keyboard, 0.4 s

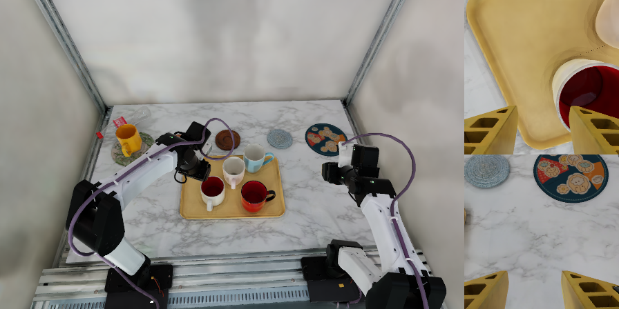R 343 736 460, -2 72 69, 100 0 3, 39. L -111 765 457, 9 96 28, 94 1 -33, 36. Camera 897, 1 82 57, 100 -1 0

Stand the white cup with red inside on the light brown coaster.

R> x1 L> d6 f5 s3
